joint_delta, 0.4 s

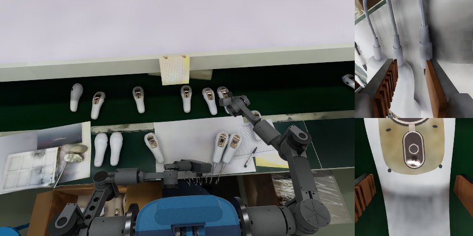R joints -11 80 -36 -110 -51 -151, 675 -318 42, 53 4 -85, 7 -100 0, 62. L joints 28 97 -84 -50 49 103, 275 -142 37, 14 -67 -73, 38 72 -58, 21. Camera 22 14 1124, 46 -1 -89, -6 -100 -2

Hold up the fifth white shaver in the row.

R526493488515474500499 L468495479481513482498
